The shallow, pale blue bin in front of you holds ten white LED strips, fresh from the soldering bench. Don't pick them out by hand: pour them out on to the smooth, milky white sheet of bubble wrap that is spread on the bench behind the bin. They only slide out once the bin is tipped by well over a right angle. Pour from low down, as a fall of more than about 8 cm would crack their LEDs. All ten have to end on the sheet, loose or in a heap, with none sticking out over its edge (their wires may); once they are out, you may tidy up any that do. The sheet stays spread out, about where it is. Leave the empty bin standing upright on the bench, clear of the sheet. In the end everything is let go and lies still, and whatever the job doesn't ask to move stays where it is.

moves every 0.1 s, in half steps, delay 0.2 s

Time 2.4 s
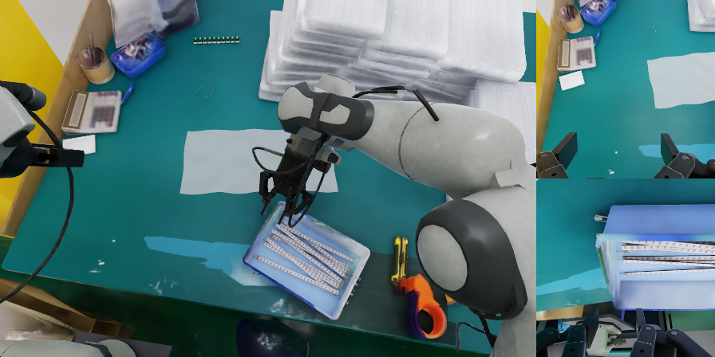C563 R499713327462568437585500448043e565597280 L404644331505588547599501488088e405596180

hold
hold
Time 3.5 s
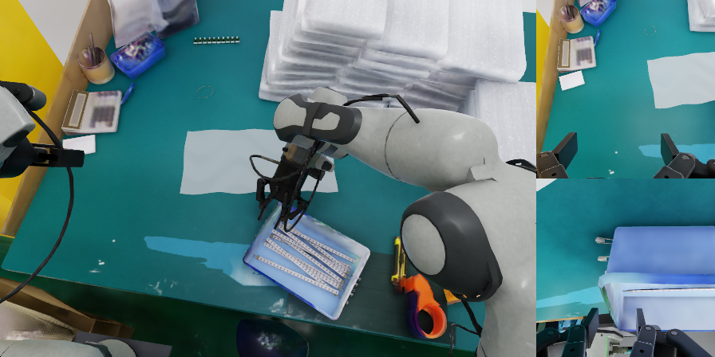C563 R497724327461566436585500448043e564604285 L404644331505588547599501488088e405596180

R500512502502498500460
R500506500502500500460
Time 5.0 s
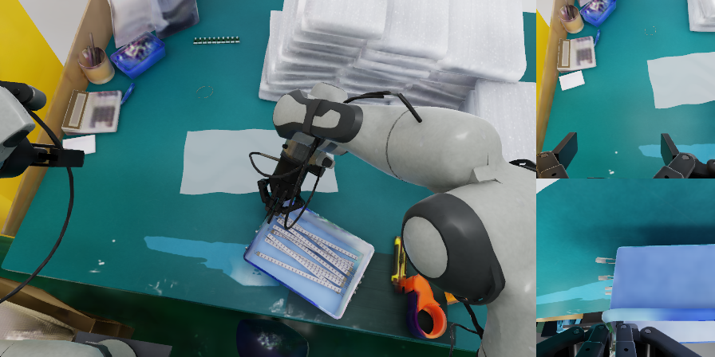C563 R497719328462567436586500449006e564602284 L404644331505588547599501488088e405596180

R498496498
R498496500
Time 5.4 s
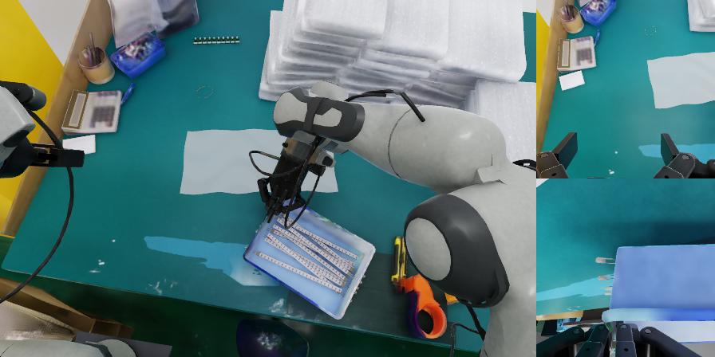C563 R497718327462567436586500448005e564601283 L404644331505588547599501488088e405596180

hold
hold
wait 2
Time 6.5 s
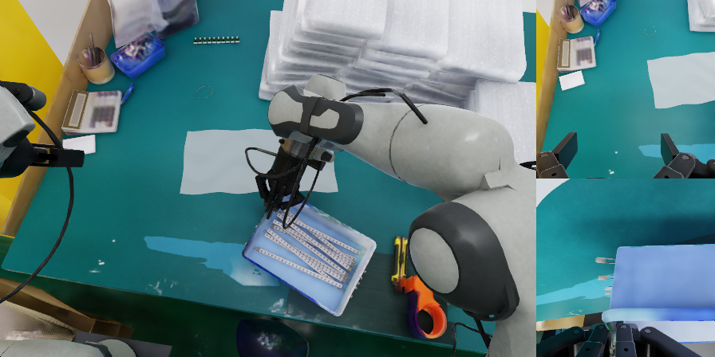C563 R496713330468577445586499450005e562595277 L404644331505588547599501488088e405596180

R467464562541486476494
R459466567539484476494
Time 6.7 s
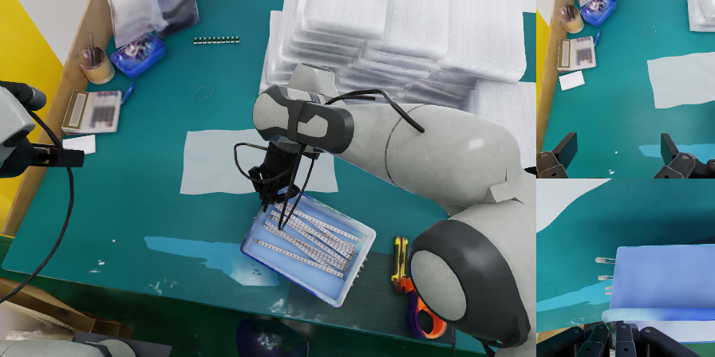C563 R494709333475584452587499451005e560592274 L404644331505588547599501488088e405596180

R455470575540484480494
R453474578542482482494
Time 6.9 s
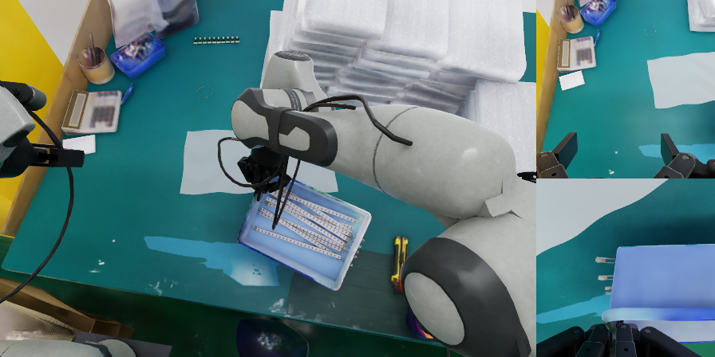C563 R490704340485592464590498456005e556590270 L404644331505588547599501488088e405596180

R449480578542482484494
R447484579542480484494
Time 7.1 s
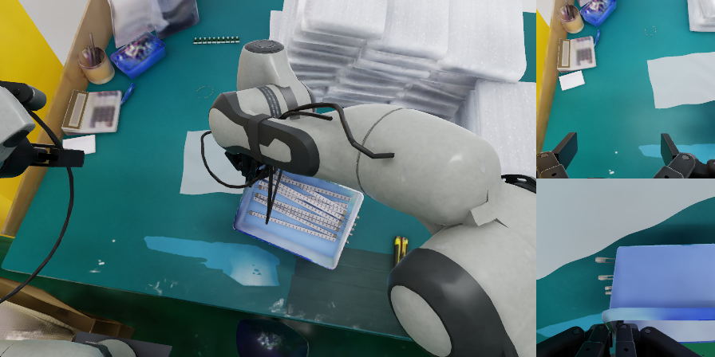C563 R485701347493597477592498461005e552591269 L404644331505588547599501488088e405596180

R449490578542480486494
R451494576542480486494
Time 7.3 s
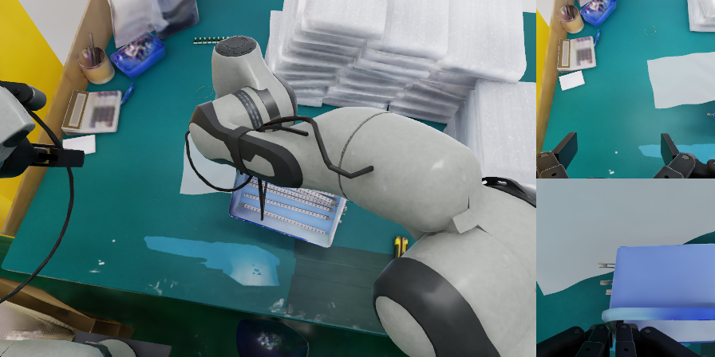C563 R479698355499600492595498468005e548592269 L404644331505588547599501488088e405596180

R453502568543480488494
R453504566543480490494
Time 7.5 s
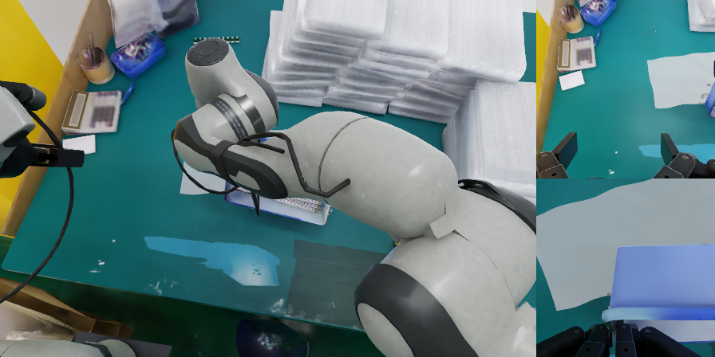C563 R474697363504600508597498474005e544594269 L404644331505588547599501488088e405596180

R458516557546480493494
R463522550546480493494
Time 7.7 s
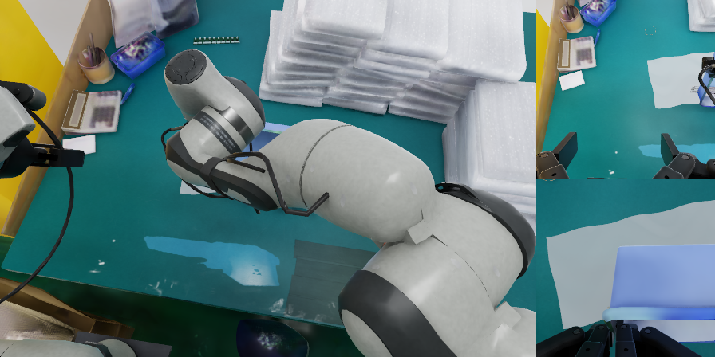C563 R469697369507597523598497481005e540596268 L404644331505588547599501488088e405596180

R467524537548482495494
R470518529548484495494
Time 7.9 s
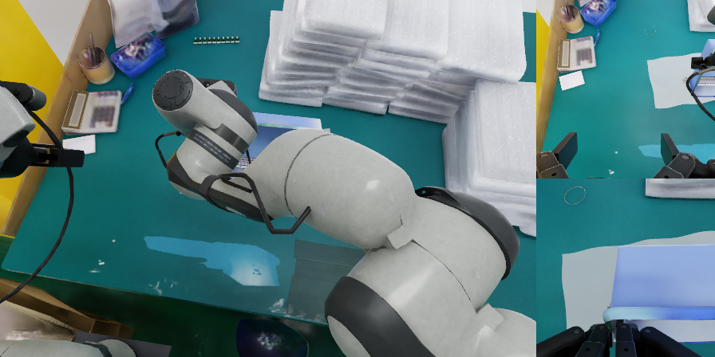C563 R464699375507592538599498487005e537597268 L404644331505588547599501488088e405596180

R478510515548486497494
R484506502548488497494
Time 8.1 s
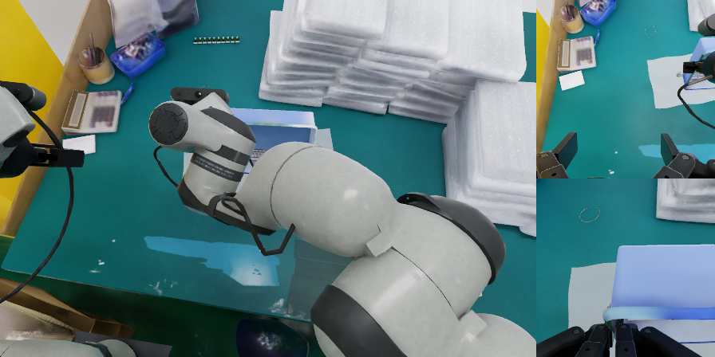C563 R461701378506584553600498493005e533599266 L404644331505588547599501488088e405596180

R490502487546490497494
R493502477544492500494
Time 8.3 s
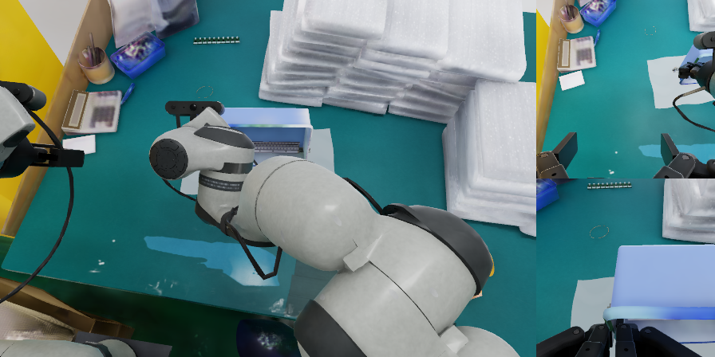C563 R459702379504574567600498497005e529599262 L404644331505588547599501488088e405596180

R495502468540494500494
R497502466536496499494
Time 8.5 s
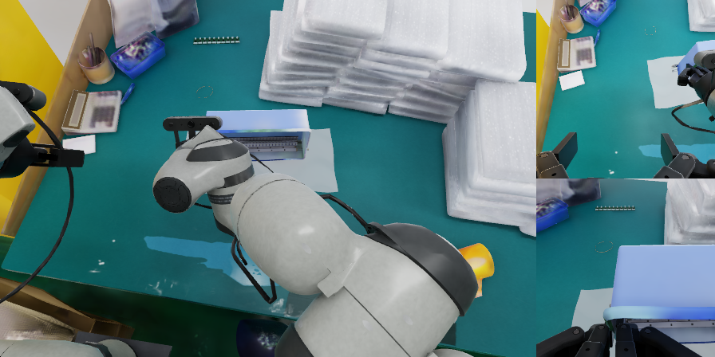C563 R458703378503563578600498499005e523600257 L404644331505588547599501488088e405596180

R500504470534498497494
R498504474532496497494
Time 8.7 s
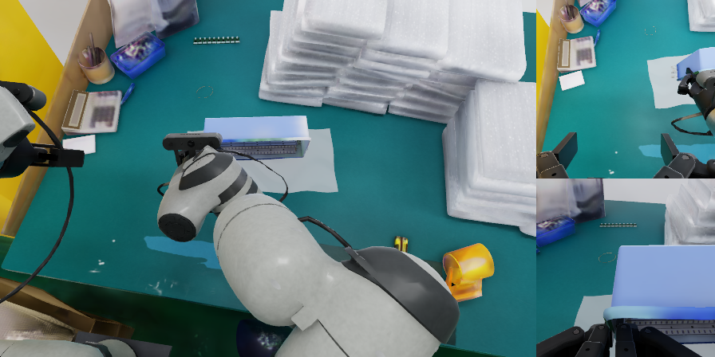C563 R458703374501552586600498500005e519601250 L404644331505588547599501488088e405596180

R499508482532496499494
R500508488532496499494
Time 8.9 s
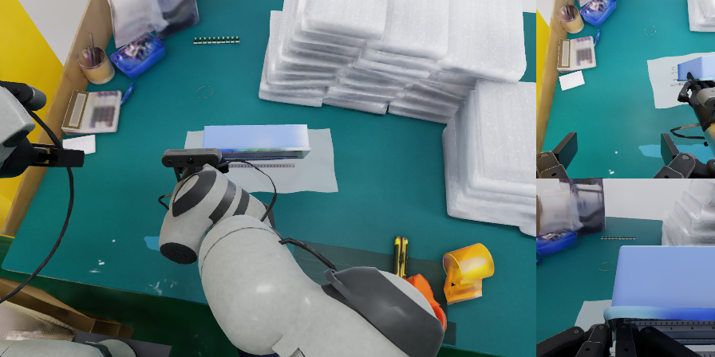C563 R458703371502541591600498499005e515602245 L404644331505588547599501488088e405596180

R497506496528498498494
R496506501522498497494
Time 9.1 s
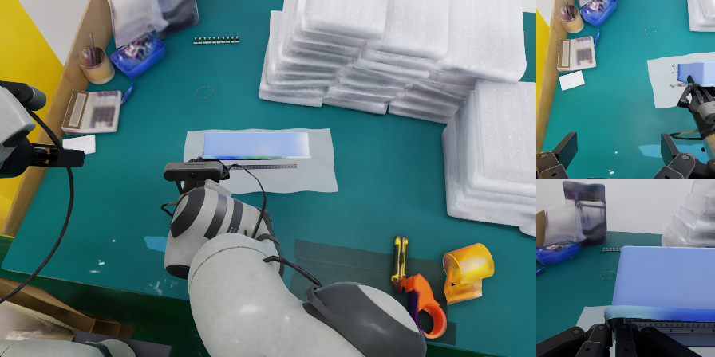C563 R458704370501531595600498500005e512605242 L404644331505588547599501488088e405596180

R497498507518498497494
R497496508516496498494
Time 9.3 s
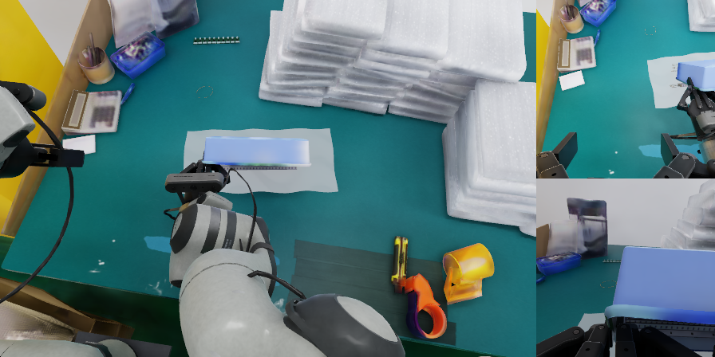C563 R458705369501521598600498500006e509608240 L404644331505588547599501488088e405596180

R497496508514498498494e495512509
R496496511514498498494e498510514
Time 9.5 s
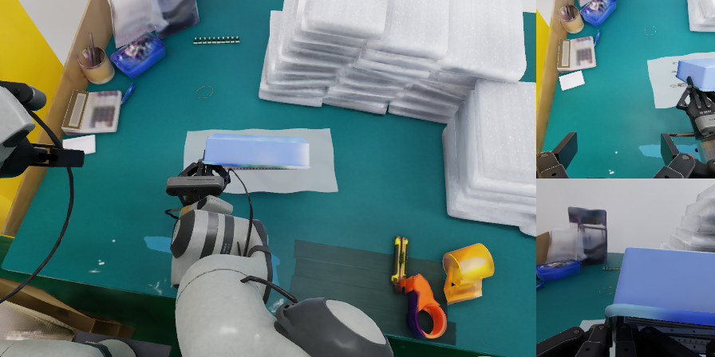C563 R458705370501516599600498500006e507610239 L404644331505588547599501488088e405596180

R496496511510498497494
R497498507506498497494
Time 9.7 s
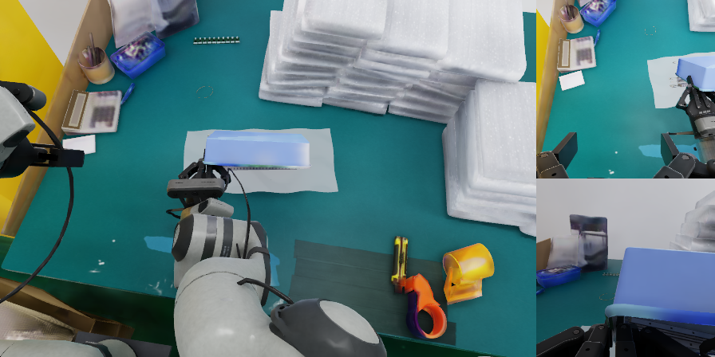C563 R458704371501510599600498500006e506612240 L404644331505588547599501488088e405596180

R496498501
R496500499
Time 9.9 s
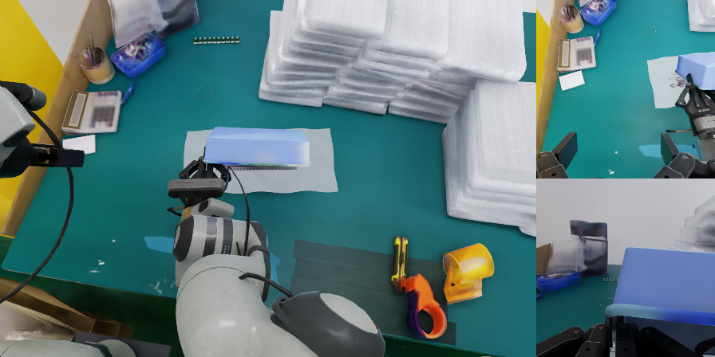C563 R458704372500508600600498500006e507612241 L404644331505588547599501488088e405596180

hold
hold
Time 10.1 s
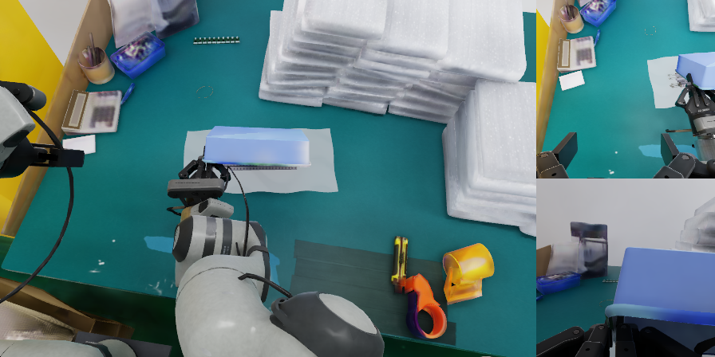C563 R458704372500507600600498500006e506612241 L404644331505588547599501488088e405596180

hold
hold
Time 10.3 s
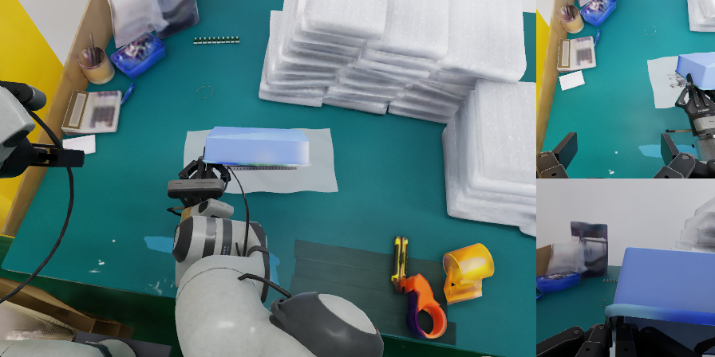C563 R458704372500507600600498500006e506613241 L404644331505588547599501488088e405596180

hold
hold
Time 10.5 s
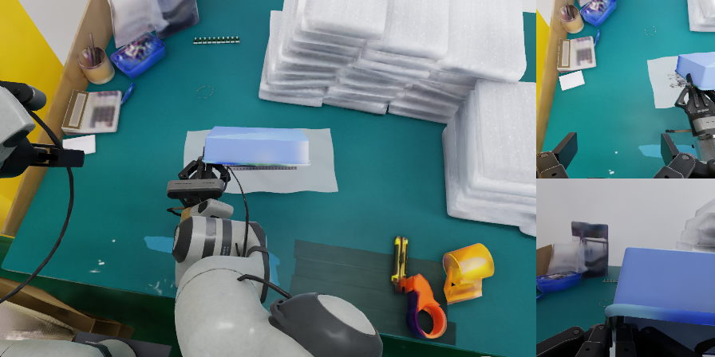C563 R458704372500507600600497500006e506613241 L404644331505588547599501488088e405596180

R499498504494500501494
R499494508490500499494
R501482522478500499494
R504476530470502500494
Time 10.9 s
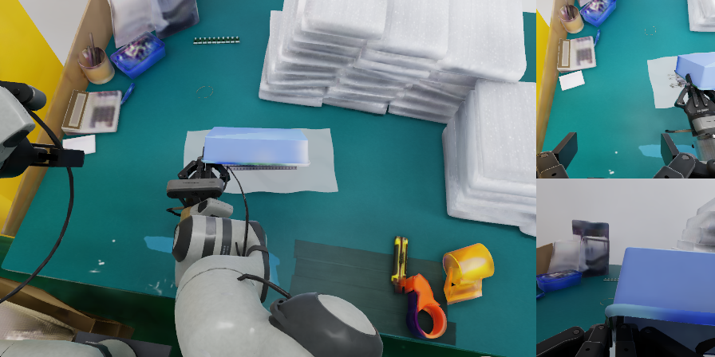C563 R457704372500509600600497501006e507612241 L404644331505588547599501488088e405596180

R502470540460502500494e559450554
R500468544455502499494e559458560
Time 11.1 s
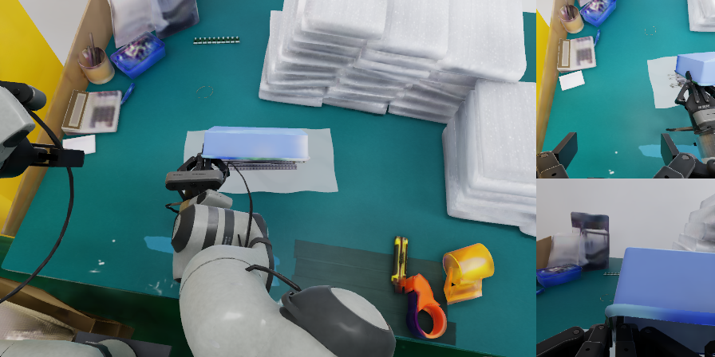C563 R457702374500517599600497501006e510609244 L404644331505588547599501488088e405596180

R499472545454502501494
R499478545456502500494
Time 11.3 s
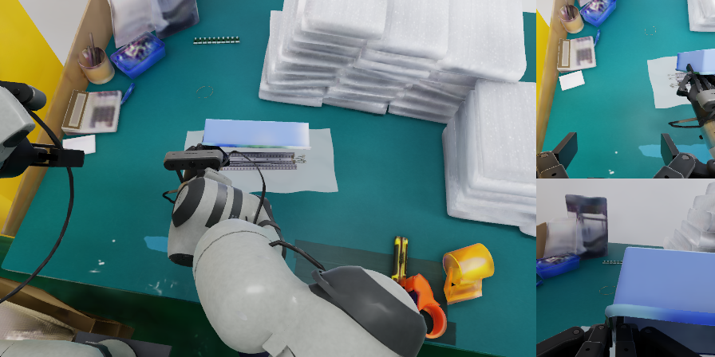C563 R458699379500531595600497501006e515604249 L404644331505588547599501488088e405596180

R497492537455502499494
R499496535453504499494
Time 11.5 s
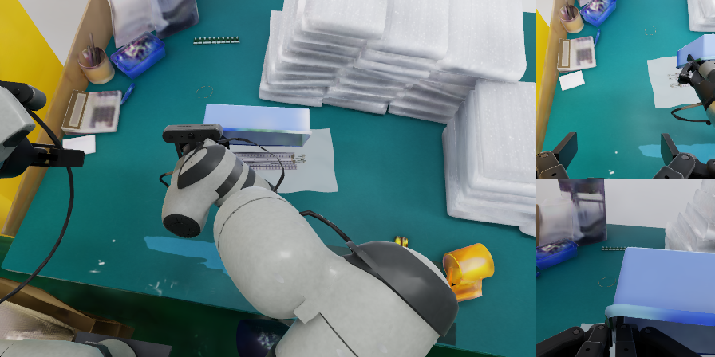C563 R458696384500546589600498501006e521601255 L404644331505588547599501488088e405596180

R505498518451504499494
R508502503451506499494
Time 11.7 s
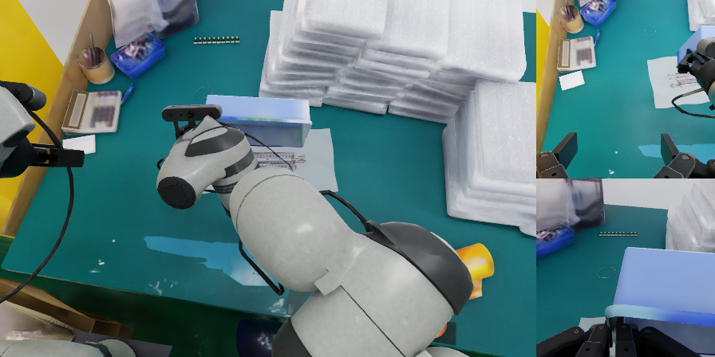C563 R458695388501559581600497500006e525601261 L404644331505588547599501488088e405596180

R513502478452508501494
R515502465454508503494
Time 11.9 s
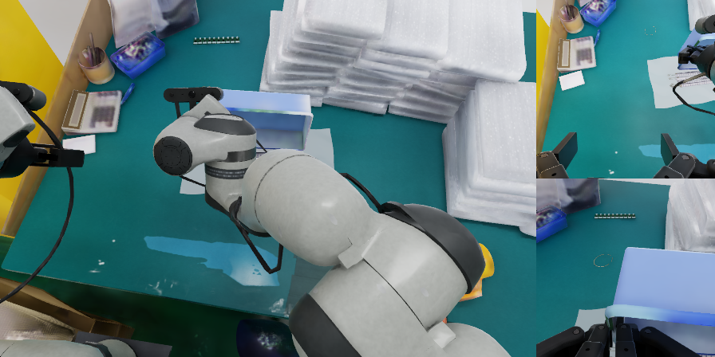C563 R459695390503572570600497499006e530602266 L404644331505588547599501488088e405596180

R525496448452510503494
R534492440450512503494
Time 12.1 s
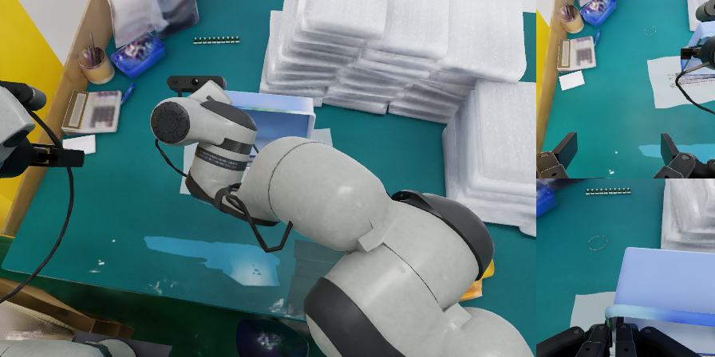C563 R461696387505582557600497496006e534601269 L404644331505588547599501488088e405596180

R539496421450512505494
R540500413451512507494
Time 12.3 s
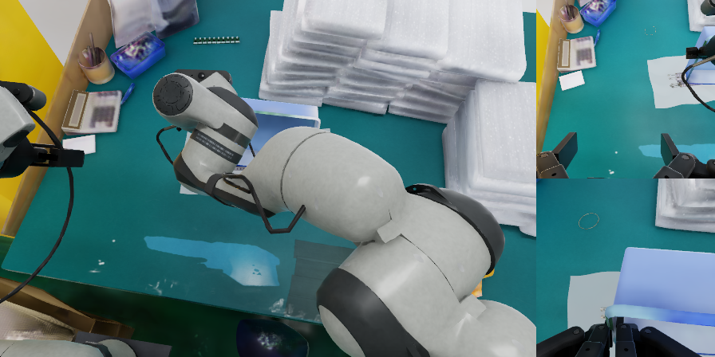C563 R465696382506591541600497492006e537600271 L404644331505588547599501488088e405596180

R548508402451514509494
R551510395449516510494
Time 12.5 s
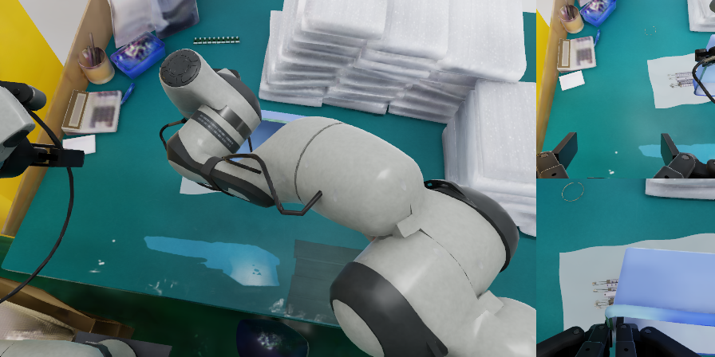C563 R469696374506597524599497487006e540598271 L404644331505588547599501488088e405596180

R553518391451514511494
R553522391451514511494
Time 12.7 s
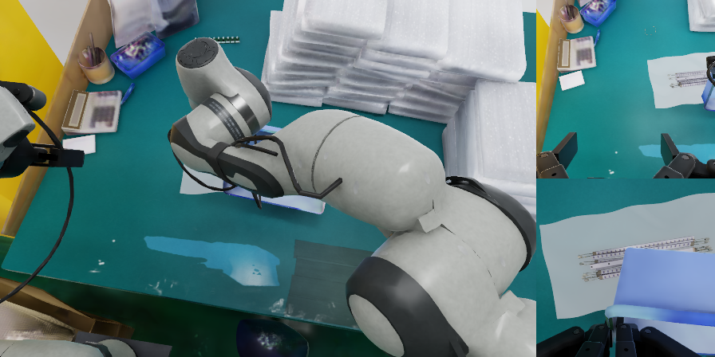C563 R474698364504600506598497482006e544596271 L404644331505588547599501488088e405596180

R549534394451514513494
R547538396452514515494
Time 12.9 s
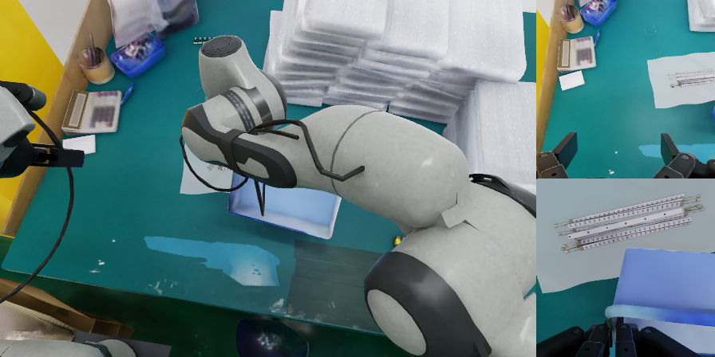C563 R480700353501599488597496477006e549594271 L404644331505588547599501488088e405596180

R541548405452512517494
R536554412452510519494
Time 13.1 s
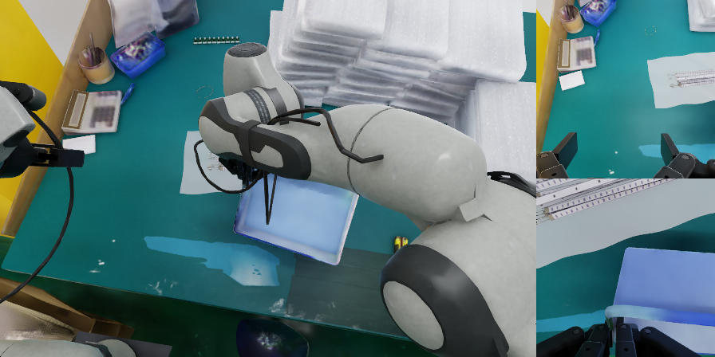C563 R486704342495595470596496473005e553593272 L404644331505588547599501488088e405596180

R523558434456508519494
R515560449459506520494
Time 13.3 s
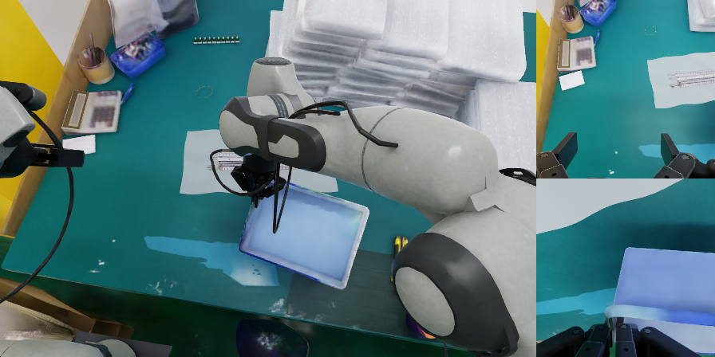C563 R490710332488588454595497469005e556594274 L404644331505588547599501488088e405596180

R504556469466504517494
R496554484472502514494
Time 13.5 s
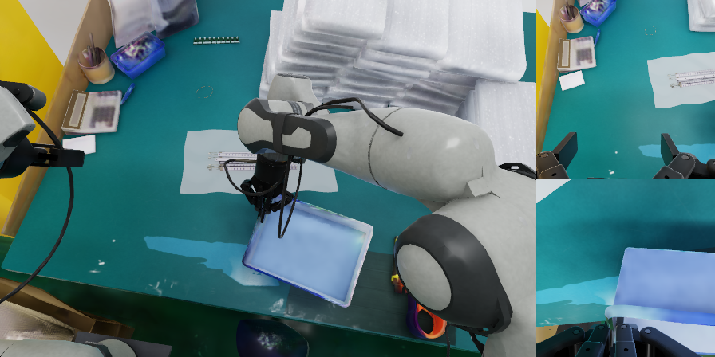C563 R493717326481579442594498467005e559598279 L404644331505588547599501488088e405596180

R493540497487500506494
R492524499494500503494
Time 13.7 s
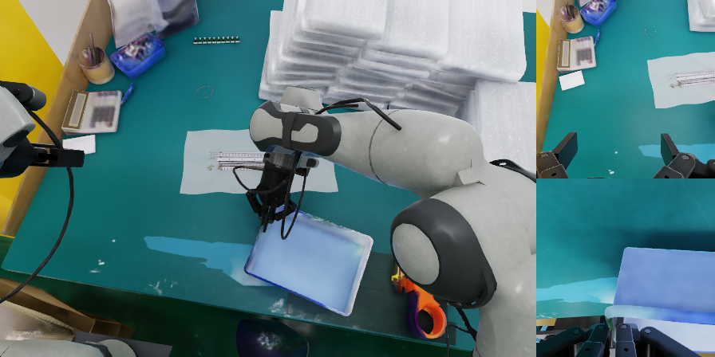C563 R494724323476570433594500466005e560605285 L404644331505588547599501488088e405596180

R496504501
R496506499
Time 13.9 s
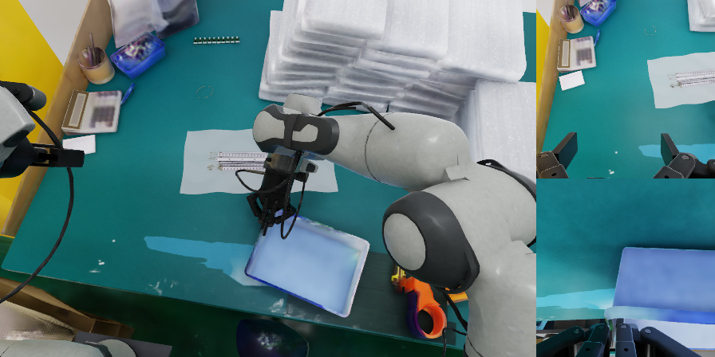C563 R494729323475567430594500466005e560610288 L404644331505588547599501488088e405596180

R496506499
R496506499
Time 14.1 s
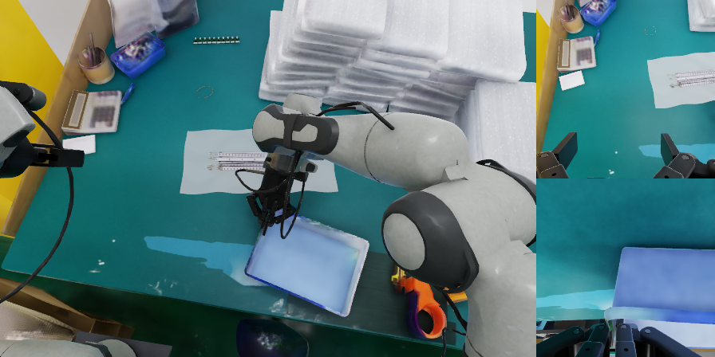C563 R494729323475567430594500466005e560610288 L404644331505588547599501488088e405596180

R496506499
R496506499
R496506499
R496506499
R496506499
R496506499
R496506499
R496506499
R496506499
R496506499
R496506499
R496504499500500500538
R496502499500500500538
R496496499500500500537
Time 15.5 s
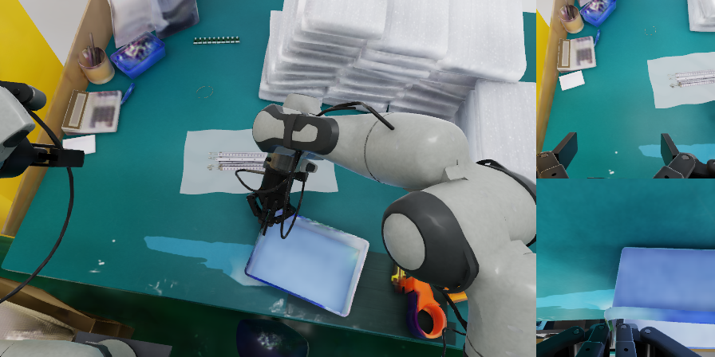C563 R494729323475567430594500466006e560611288 L404644331505588547599501488088e405596180

R498482500500500500528
R500454500500500500519
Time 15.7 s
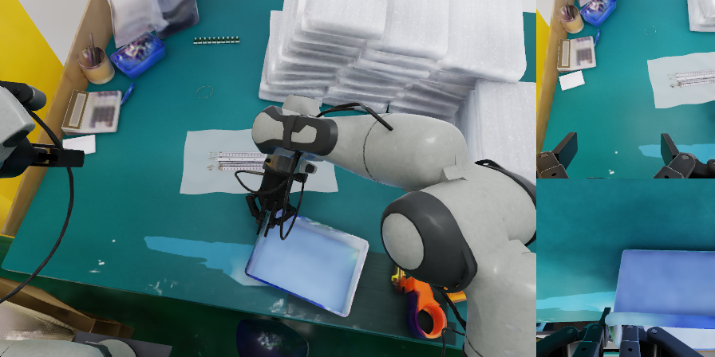C563 R493730322475567430594500466020e560611288 L404644331505588547599501488088e405596180

R500434498498500500510
R500414498
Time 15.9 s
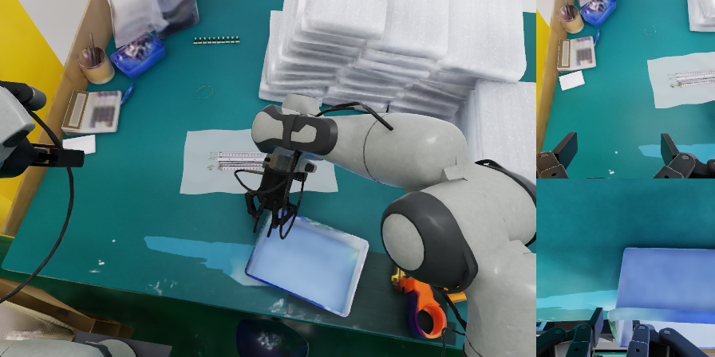C563 R493728323475567430594500466038e560610288 L404644331505588547599501488088e405596180

R500410498
R499426496
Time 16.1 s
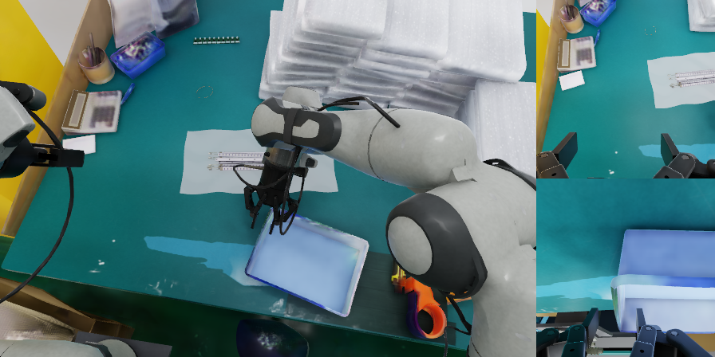C563 R493721323475567430594500466044e561607286 L404644331505588547599501488088e405596180

R499442494
R499472494
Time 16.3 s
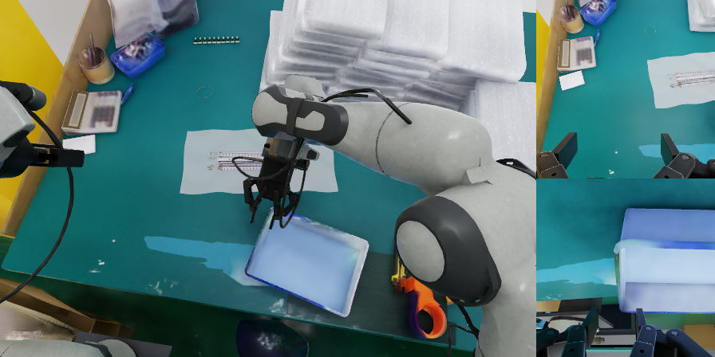C563 R493712323475567430594500466044e561603284 L404644331505588547599501488088e405596180

R499488496
R499496496
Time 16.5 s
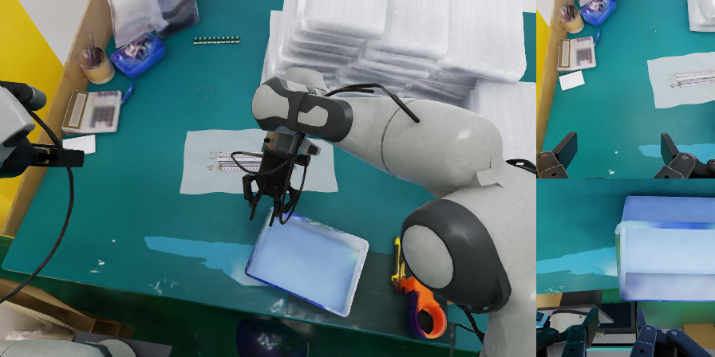C563 R493708323475567430594500466044e562601282 L404644331505588547599501488088e405596180

R498494498
R500494500
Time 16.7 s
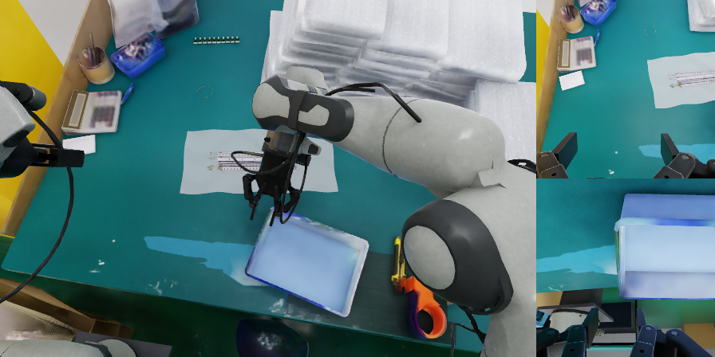C563 R493707323475567430594500466044e562600282 L404644331505588547599501488088e405596180

R500496500
hold
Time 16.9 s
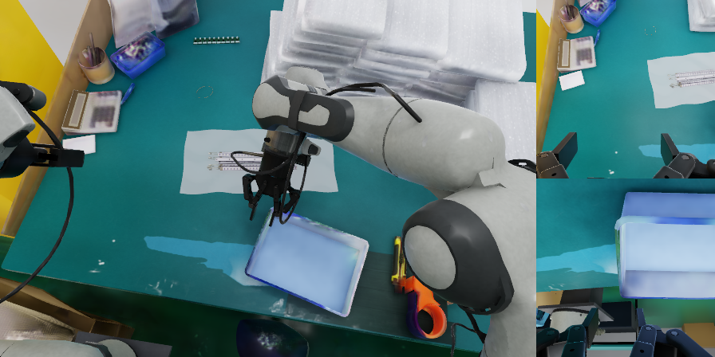C563 R493707323475567430594500466044e562600282 L404644331505588547599501488088e405596180

hold
hold
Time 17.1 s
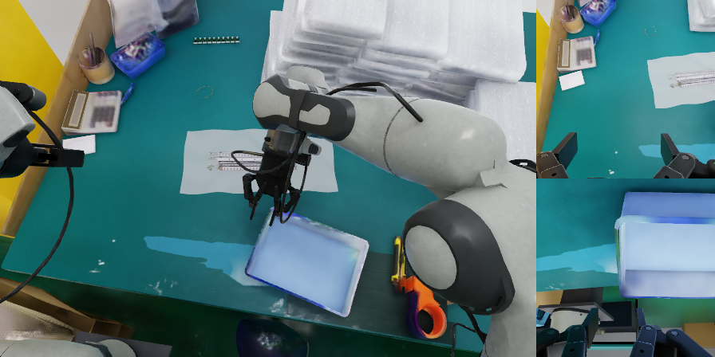C563 R493707323475567430594500466044e562600282 L404644331505588547599501488088e405596180

hold
hold
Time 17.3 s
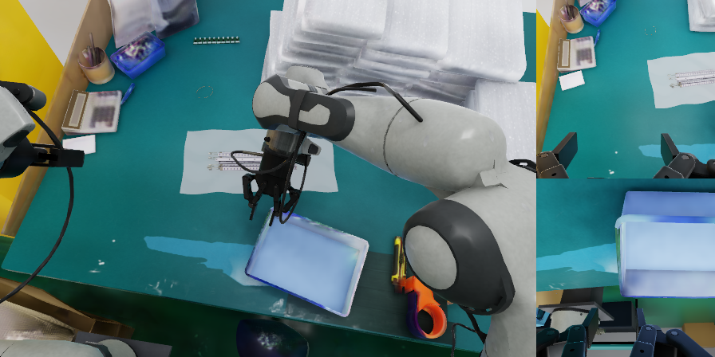C563 R493707323475567430594500466044e562600282 L404644331505588547599501488088e405596180

hold
hold
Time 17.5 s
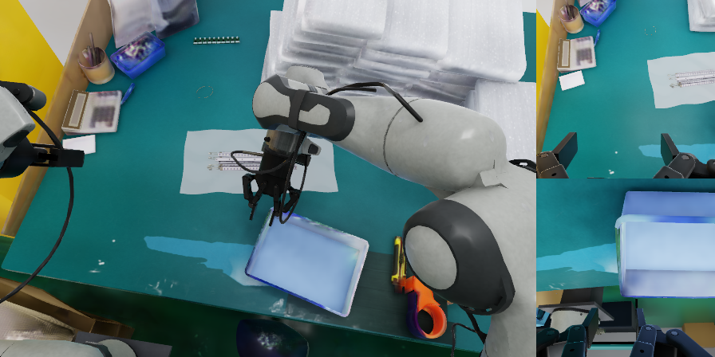C563 R493707323475567430594500466044e562600282 L404644331505588547599501488088e405596180

hold
hold
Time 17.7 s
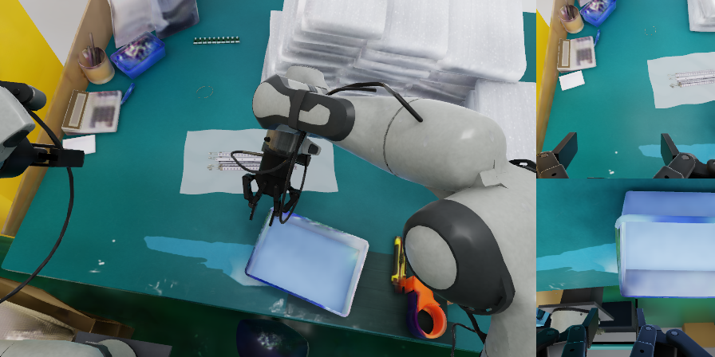C563 R493707323475567430594500466044e562600282 L404644331505588547599501488088e405596180

hold
hold
